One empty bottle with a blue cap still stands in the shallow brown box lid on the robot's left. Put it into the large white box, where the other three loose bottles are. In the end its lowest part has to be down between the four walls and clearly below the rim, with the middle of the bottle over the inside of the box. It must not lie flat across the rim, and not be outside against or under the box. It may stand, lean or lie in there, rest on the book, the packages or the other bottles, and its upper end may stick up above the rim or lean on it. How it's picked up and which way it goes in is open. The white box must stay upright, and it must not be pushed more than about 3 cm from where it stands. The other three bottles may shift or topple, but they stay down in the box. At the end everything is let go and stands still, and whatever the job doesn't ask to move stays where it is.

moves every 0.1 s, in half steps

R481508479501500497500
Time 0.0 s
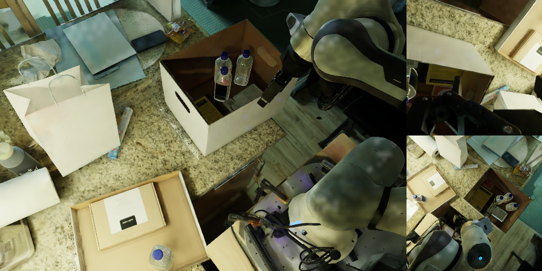C563 R540666362467594491446474420088e625601265

R461514458501500496500
R461514456
R449516447503502495500
R444516443504502494500
R434520433507504496500
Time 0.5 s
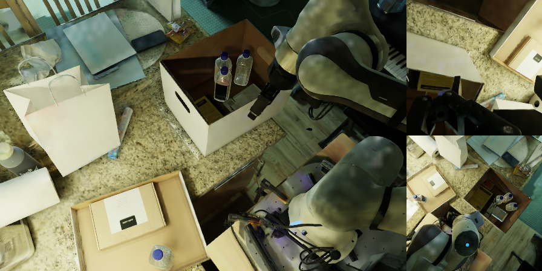C563 R533669354472596490446476419088e625601265

R447514448505504496500
R447516446506504498500
R444518444506504498500
R435520437505504496500
R450516449503504497500
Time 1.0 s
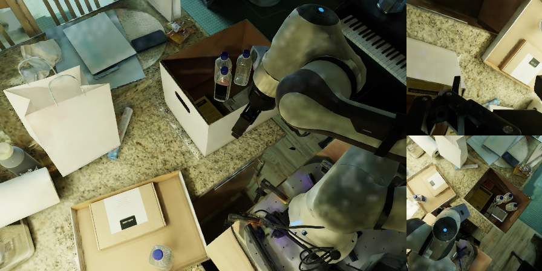C563 R523672343476597492445480419088e626601266

R447518448503504497500
R444520444503504497500
R434526437504504494500
R446522450503504495500
R444524451503504495500
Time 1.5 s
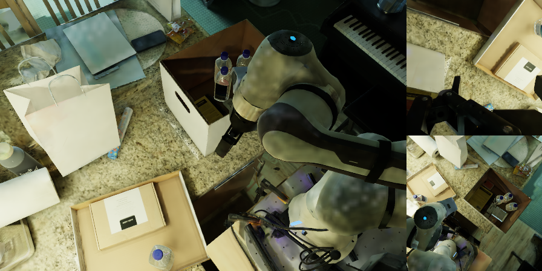C563 R514676332480598494445484418088e626600268

R441524448503504495500
R432526438502502493500
R444518449503502495500
R441518448500502494500e454466515
R436518445500504494500e446462515
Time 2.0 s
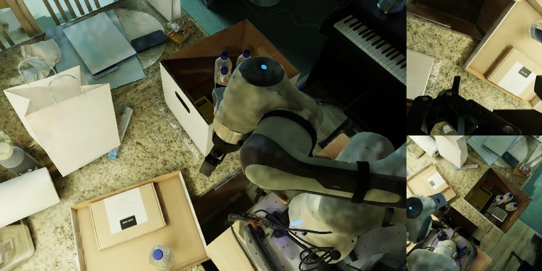C563 R506681322484599496445487418088e622595272

R427520437502504493500
R438516451501504496500
R436518445500502494500
R433520442500502494500
R426524434500502494500
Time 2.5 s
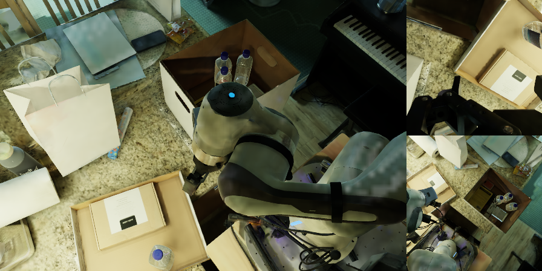C563 R497685313488599498444492417088e613590274

R438520444500502494500
R435524441498504494500
R432526440498504494500
R425528432500504494500
R438522444498502494500
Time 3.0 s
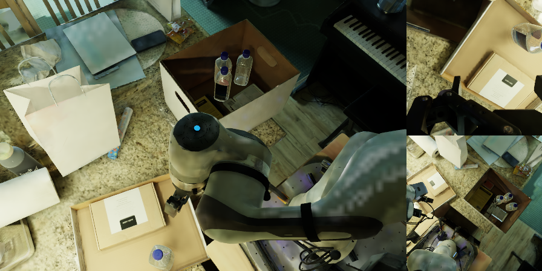C563 R487690302493600498444494417088e602585278

R437524447500502494500
R433528450502504493500
R428532446504504492500
R438526457502504493500
R435530456500502494500
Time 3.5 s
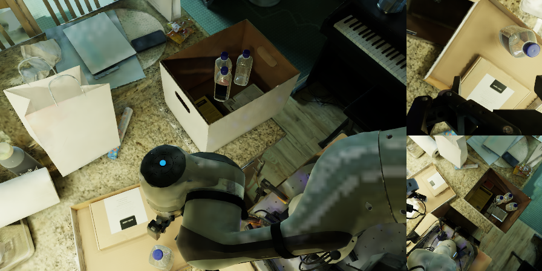C563 R479695292497600499444497417088e591582282

R433534454500502494500
R426540446502502493500
R439532455
R441536454
R443536462
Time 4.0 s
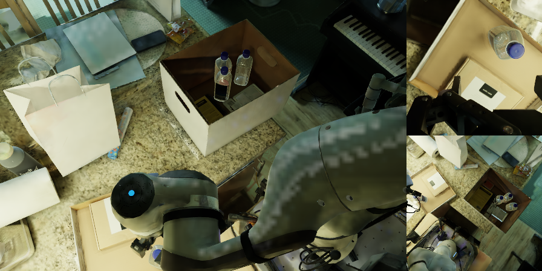C563 R470702283501600501445501417088e575580290

R447538465
R451534465
R459528469
R465524478
R472522484
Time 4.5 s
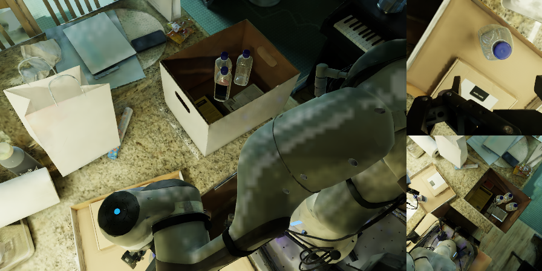C563 R465708278501600500445501417088e564581298

R475518489
R479516492
R480514492
R480514492
R483514493
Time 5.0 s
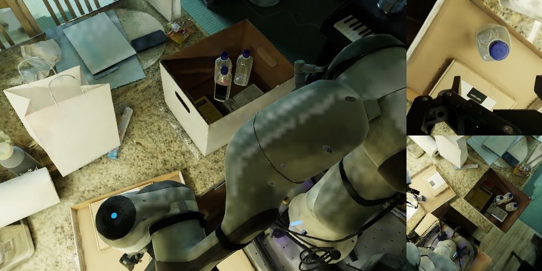C563 R463712277501600500445501417088e559582302

R485508492
R487502494
R488498495
R489496497
R489496497
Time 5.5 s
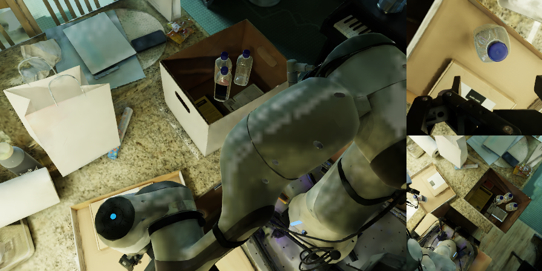C563 R463713276502600499445500417088e557583303

R489496497
R491496497
R495498497
hold
hold
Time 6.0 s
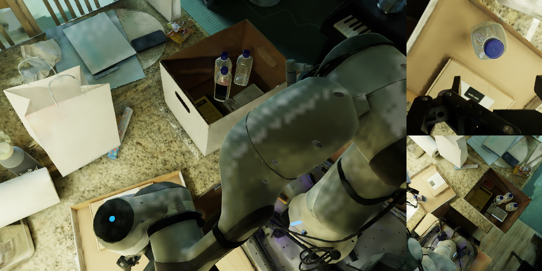C563 R462713276500600500444500417088e557583303

hold
hold
R515514489500500500491
R529528478500500500491
R531530478500500500494
R532540481
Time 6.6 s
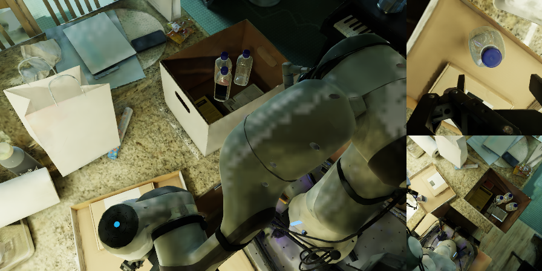C563 R464715273500600499444500417079e556583304

R527542487
R524544488
R520536491
R515534495
R510530499
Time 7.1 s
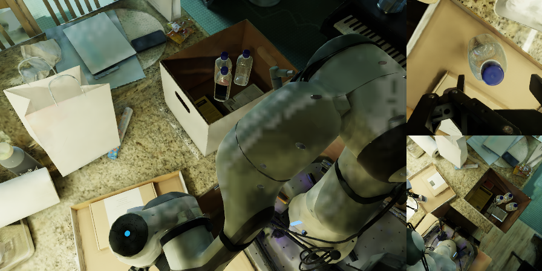C563 R466721271500600499444500417080e553585306

R509528501
R509528501
R509522501
R509522501
R507522502
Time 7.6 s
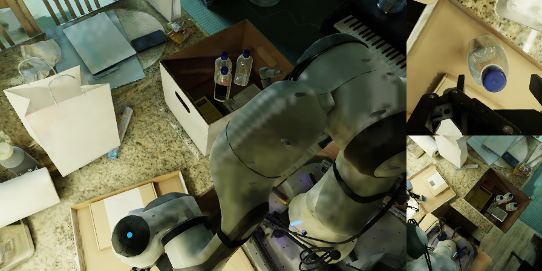C563 R467725271500600499444500417080e550586308

R508518504
R508514504503500501460
R508510504503500501460
R508506504503500501460
R509506503502500499460
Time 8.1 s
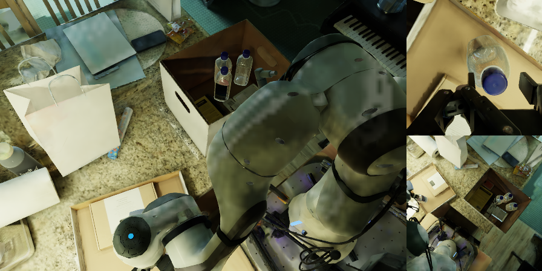C563 R467727270500600499444499417053e549587308

R509504503502500499460
R508504504502500499460
R506502504500500500461
R503498503501500502470
R503498503500500500470
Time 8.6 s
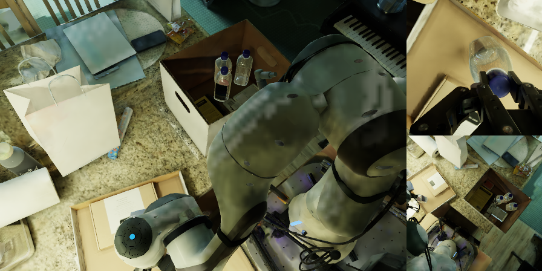C563 R467727271500600500444500417030e549587308

R505498503500500500470
R505498503
R503498503
hold
hold
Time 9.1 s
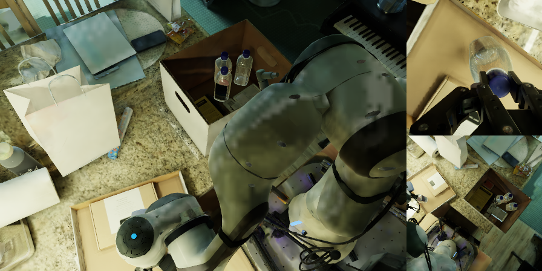C563 R468727271500600500443500418030e549586308

hold
hold
hold
hold
R498466501
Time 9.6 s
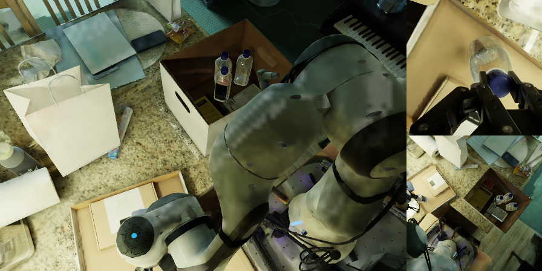C563 R468727271500600499443499418030e551586307

R498434501
R499388503
R502354508506500500490
R505334515508498499490
R509324520511498501490
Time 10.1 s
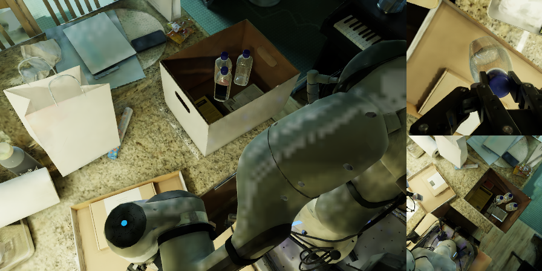C563 R467711270500600496443497418030e563581298

R514326529508498499490
R516328537506498500490
R520336550
R523342558
R528354573
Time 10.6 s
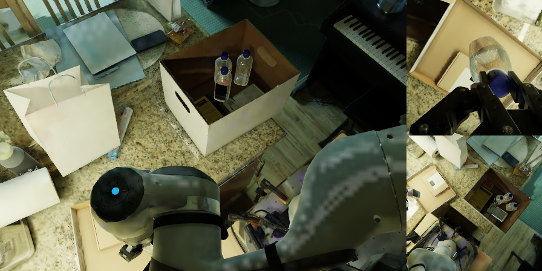C563 R469678278498600500443498418030e586581283

R531364584
R536380600
R538394610500500494490
R536420606500500494490
R533440603500500494490
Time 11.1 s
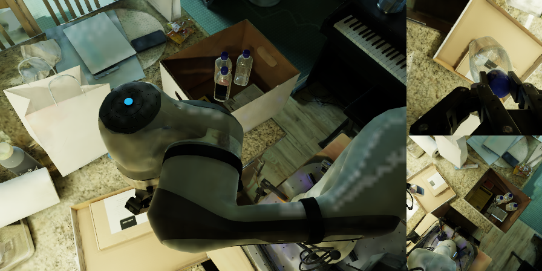C563 R474658294496600499444497417030e595583280

R531456601502500493490
R524472581503500491490
R525478582505502490490
R524480589505502490490
R528478600506502492490
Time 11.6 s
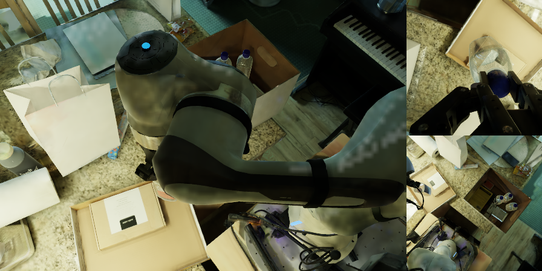C563 R478653308496600498444496417030e597583280

R523480585504500492490
R526484588504500492490
R528488592503500491490
R531492603505502490490
R528494588505502490490
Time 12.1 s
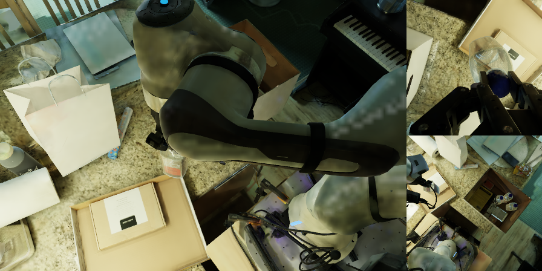C563 R483650324496600498444496417030e597583281

R529498589503502491490
R530500593503502491490
R532502605503502489490
R527506590503502489490
R526508593503500489490
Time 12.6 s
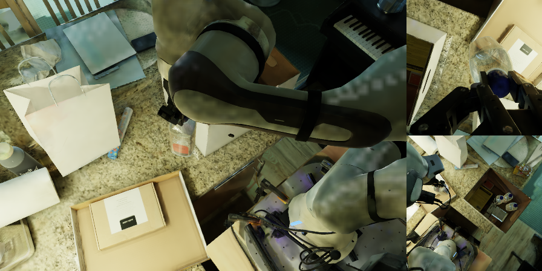C563 R487649338495600499444496417030e596582282

R524506595503500489490
R526504607503500491490
R519502593501502491490
R519502597501502491490
R518502601503502491490
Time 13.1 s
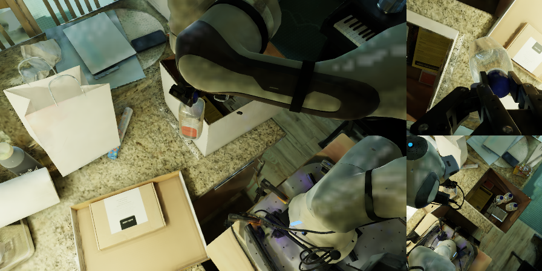C563 R492649351496600498444497417030e594581285

R519502611503500491490
R514502596504500492490
R516504600502502493490
R515504606504502492490
R519504618504502492490
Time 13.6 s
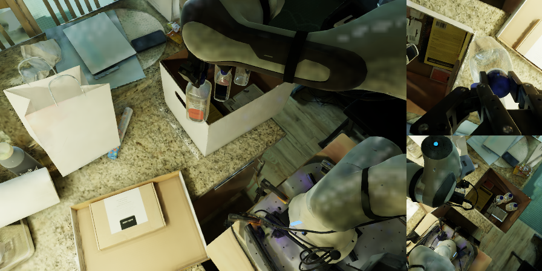C563 R497649365497600498444497417030e591580289

R514504601504500492490
R515506604504500492490
R514508609504500492490
R519508618504502492490
R516510602504502492490
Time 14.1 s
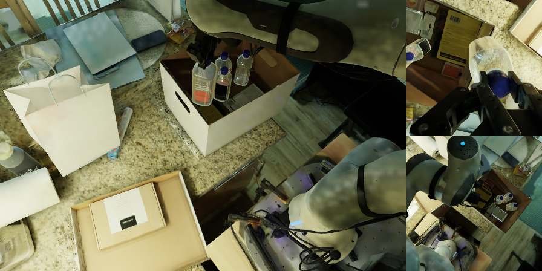C563 R500649378496600499444497417030e588579294

R517522604503502491490
R517532606503502491490
R520542613503500491490
R514538596502500493490
R513554586502500493490
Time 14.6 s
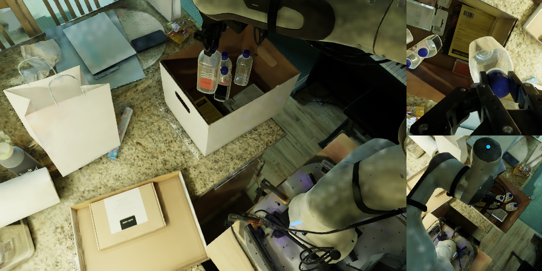C563 R504652392496600499444497417030e583579301

R510570577504502492490
R511584574503502491490
R513574561503502491490
R513586548503500491490
R512594538504500492490
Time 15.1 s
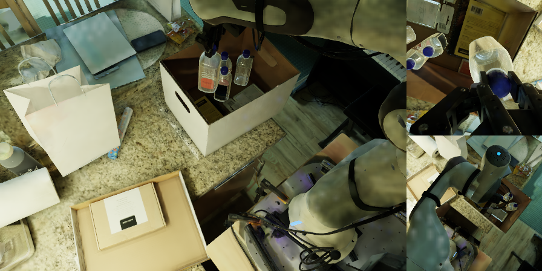C563 R504664401497600498443497418030e579579307

R512604530504500492490
R512588525504500492490
R512592524502500493490
R512596524504500492490
R511606522504500492490
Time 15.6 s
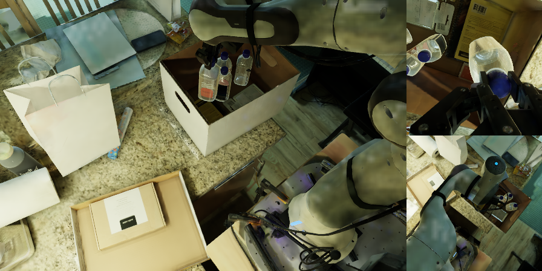C563 R504678402497600499443497418030e577579310

R511590522502500493490
R511594520502500493490
R509596520502500493490
R510606518502500493490
R510592518502498493490
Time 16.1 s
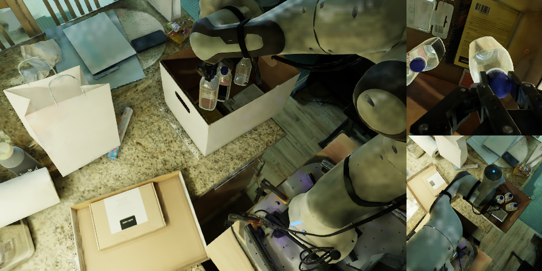C563 R505694402497600499443497418030e573580316

R509592516502498493490
R507586517503498495490
R507584517503498495490
R507578515503498495490
R507566515503498495490
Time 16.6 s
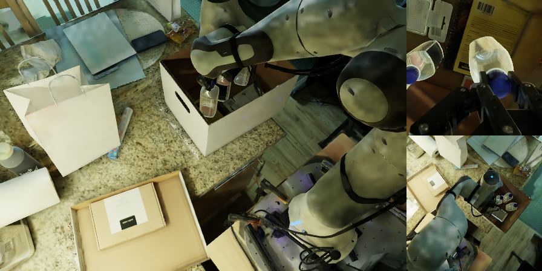C563 R505707402497600499443498418030e569582321

R507558515503498495490
R506550513503498495490
R506544513502498493490
R506542513502498493490
R504540513503498495490
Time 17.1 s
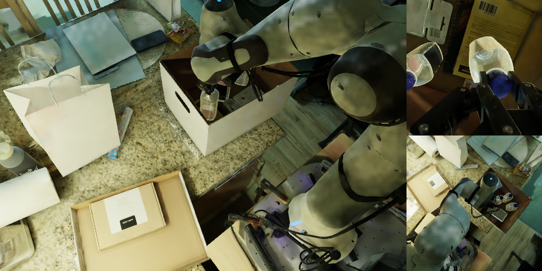C563 R505712403498600499443498418030e567583324

R504540511
R506540511
R505534509
R505528509
R505524509
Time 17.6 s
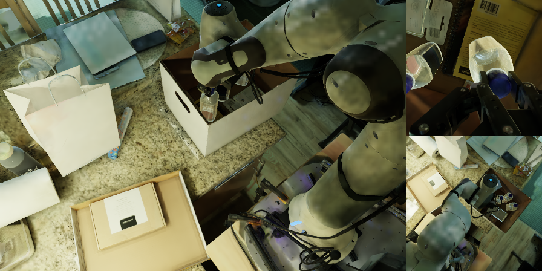C563 R505715403498600499443498418030e566584325

R505520509
R505520509
R505518509
R502514508
R500508506
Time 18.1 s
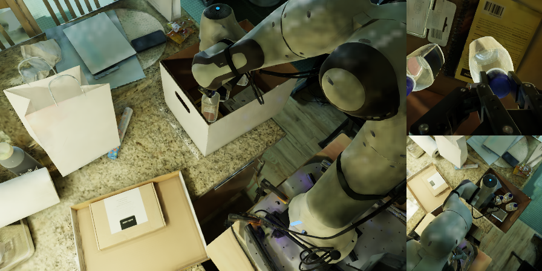C563 R506718404499600500444500417030e565584326

R497500505
R495496504
R496496501
hold
hold
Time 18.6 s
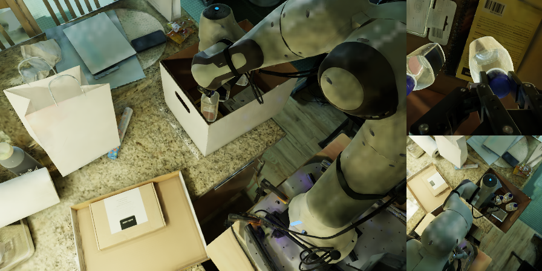C563 R506718404499600501443500418030e565584327

hold
hold
hold
R502500499497500499526
R502500499497500499526
R501500497497500499526
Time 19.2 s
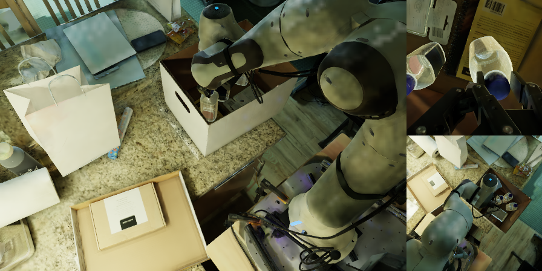C563 R506718405499600501443500418042e565584327

R501500497497500499517
R501500497497500499509
hold
hold
hold
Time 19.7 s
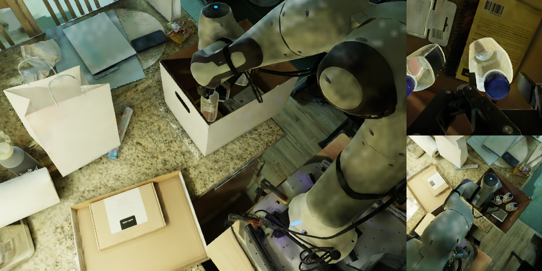C563 R506718404500600500443500418055e565585327

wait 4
R500466500
R499432498
R499384498501500502533
R503348497503500501533
R504338492503500501531
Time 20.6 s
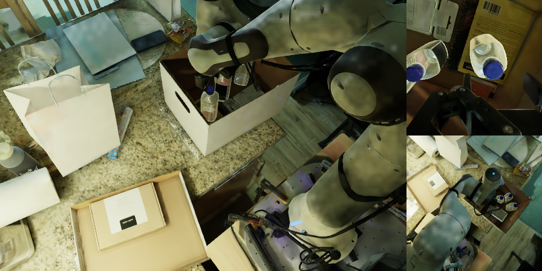C563 R505704405501600499443500418071e568583323

R507342489503500501522
R507394489501500502513
R506444492
R506484492
R504502494
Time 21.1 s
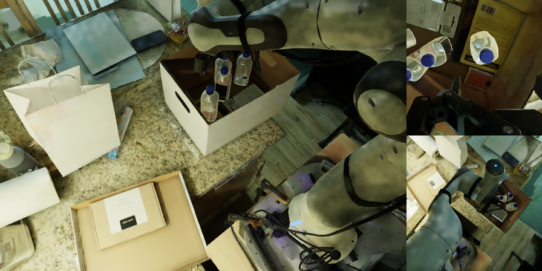C563 R506687405501600500443500418089e574580315

R503504495
R501504496
R501504496
R501504496
R501502496
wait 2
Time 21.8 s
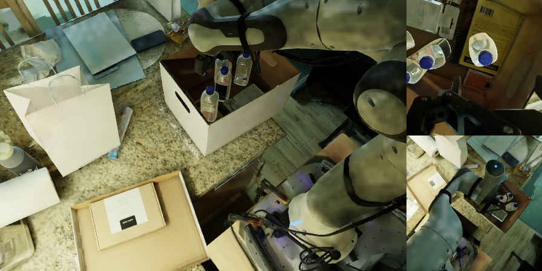C563 R506688404501600499443500418089e574580315

hold
hold
hold
hold
hold
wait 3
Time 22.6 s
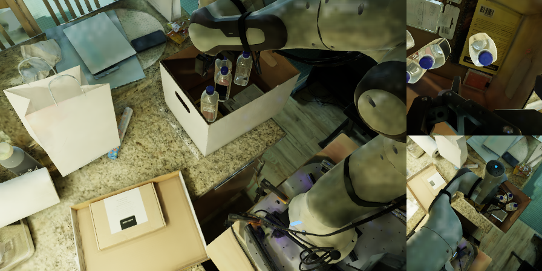C563 R506687404500600499443499418089e574580315

hold
hold
hold
hold
hold
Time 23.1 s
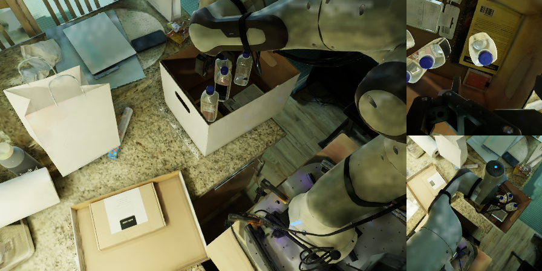C563 R506687404500600499443499418089e574580314

done
